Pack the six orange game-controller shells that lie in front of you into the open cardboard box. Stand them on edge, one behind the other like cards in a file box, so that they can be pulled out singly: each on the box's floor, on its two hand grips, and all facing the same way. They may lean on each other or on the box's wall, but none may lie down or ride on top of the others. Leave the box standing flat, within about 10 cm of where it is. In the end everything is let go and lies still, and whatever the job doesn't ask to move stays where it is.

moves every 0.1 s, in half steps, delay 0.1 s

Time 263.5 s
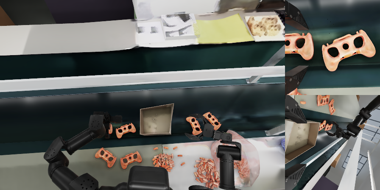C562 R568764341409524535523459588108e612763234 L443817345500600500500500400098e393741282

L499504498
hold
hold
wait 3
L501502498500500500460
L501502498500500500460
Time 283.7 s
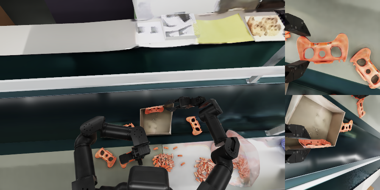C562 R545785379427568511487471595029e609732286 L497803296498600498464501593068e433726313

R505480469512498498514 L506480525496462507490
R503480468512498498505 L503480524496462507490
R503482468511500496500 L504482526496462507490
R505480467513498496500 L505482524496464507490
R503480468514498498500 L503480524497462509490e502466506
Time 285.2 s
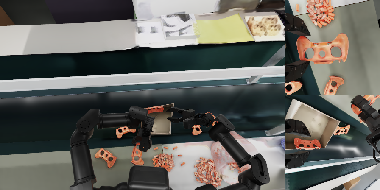C562 R545769357429563533485441579042e632721258 L502788310490596475402494517068e432709314

R503480468512498498500 L505480522494462508490
R503482468511498496500 L505478522494462508490e500476500
R501482468511500496500 L507478523496464507490e500472500
R501480468512500498500 L505478524497464509490
R503480468512498498500 L506480521494462508490
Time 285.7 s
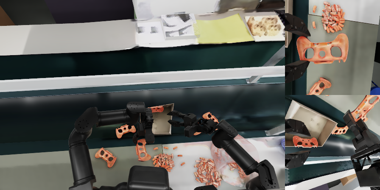C562 R545763350429559539484433572042e636715250 L504782315493594466402487484068e431705314

R503482468514498498500 L506480521496464507490
R501482468513500496500 L505478522496464507490
R500482466511500496500 L506476521496462507490
R501482468512498498500 L507476523494462508490
R503482468512498498500 L509476522495464506490
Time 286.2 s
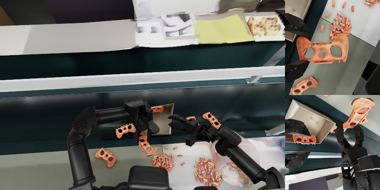C562 R545757343430554546483424563042e638708241 L505777319499592460415478453068e431702314

R502484466510500497500 L508478520495464506490
R502484466511500496500 L506476521496462507490e501476498
R503484468511500496500 L507476523494462508490e503476497
R500486466510498499500 L505478524496464507490
R500484466512498498500 L506480521496462507490
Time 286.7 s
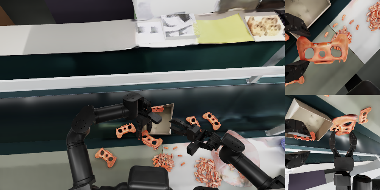C562 R545751335430549551482418554042e638701232 L507772324507590456437470428068e431698313

R503484468511500496500e494456466 L508476520494462508490
R500484466511500496500e492454467 L509476522495464506490
R500484466511498496500 L509476522495464506490
R500484466512498498500 L508476520496464507490
R496486472512500498500 L511476522496464507490
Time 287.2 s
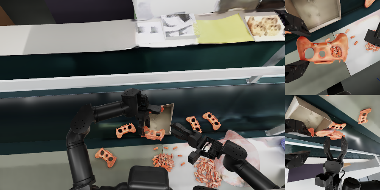C562 R546746328430544557481412544042e637693225 L509767329516588456467462413068e432695313

R488486474512500498500 L510476520494464506490
R481498493508500498500 L509476522495462506490
R476512509 L509476522496462507490
R468516518 L506482513497480503490e505508503
R468514518 L504492505e501512502
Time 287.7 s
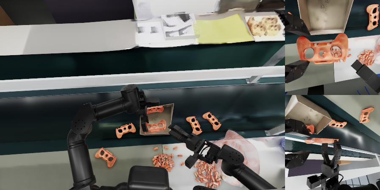C562 R541746328431542559480410539042e637693225 L511762334523588458496458409068e434693313

R472512517 L503498497
R479510513
R485508511
R488508510
R490506509
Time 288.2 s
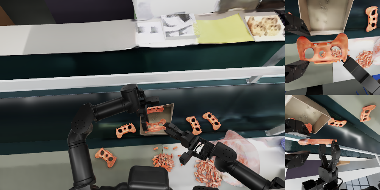C562 R536749331431541559480410539042e638699231 L511761333524587458496457410068e434694313

R490506509
R492506509
R492506507
R492506507
R495504506
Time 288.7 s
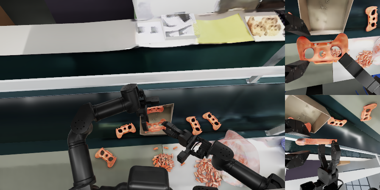C562 R533750333431541559480410539042e639702234 L511761333524587457496457410068e434694313

hold
hold
hold
hold
R500500500500500500460
R500500500500500500460
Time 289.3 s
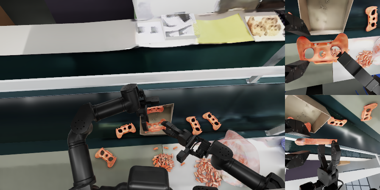C562 R533750333431541559480410539033e639703235 L511761333524587457496457410068e434694313

R500500500500500500467
R498498501500500500482
R498498501500500500482
R500498500500500500482
L500500500500500500530
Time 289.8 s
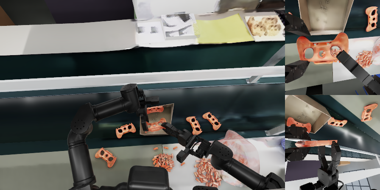C562 R533751333431542559480410540018e639704235 L511761333524587457496457410068e434694313

L501498502500500500530
R506522500496500501490 L487486519503498503526
R512548498490500501490 L471476536509494508512
R514556519475500501490 L464508534514490510500
R510546539467502502490 L465544523514488512500
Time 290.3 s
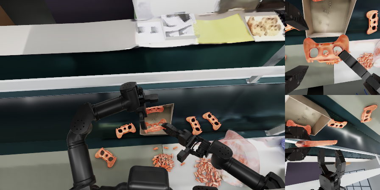C562 R535758334430547554480414548018e638707238 L507760338521590463500462407097e433693313

R509530556467502502490 L466562512513488515500
R507526556467502502490 L467562510513490515500
R505522559470502503490 L469560509512490513500
R505524557468502504490 L470560511512490513500
R507526558468504504490 L470560511512490513500
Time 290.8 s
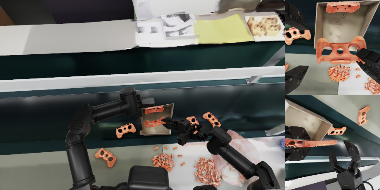C562 R536766347430561538482434573018e634719252 L499776342512597477514475404097e431698313

R508524560467504502490 L469560509512488513500
R507526558467502502490 L469562509512488513500
R505524559468502504490 L469562509512490513500
R505514536482502501490 L482536503506494506500e502504501
R503514530484502501490e473524533 L486530502504494505500e502498501
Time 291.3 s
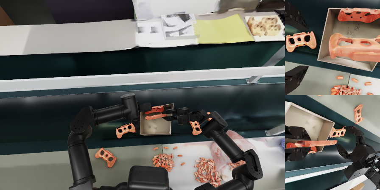C562 R538772360429567522485455588018e626728267 L493791343504599486523486404097e430707314

R506520532479502500490e466526540 L475532522512492511500
R502520535480502502490 L478538509507492510500
R502510520488502502490 L490522501503496503500
R503506518492502502490 L490516503503496503500e500492500
R505512515490500501490 L487518506506496505500e504486501
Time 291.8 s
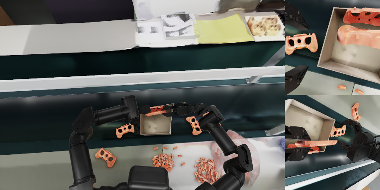C562 R539775366429569513486467593018e619732275 L490797345499600493529493404097e431709314

R503512516487500500490 L483516513506496506500
R500510513490500501490 L486514508504496505500
R502508512494500500490 L491514505
R503510510494500500490 L492512502502498501500e502486501
R501508510494500500490 L491512505503498503500e504478501
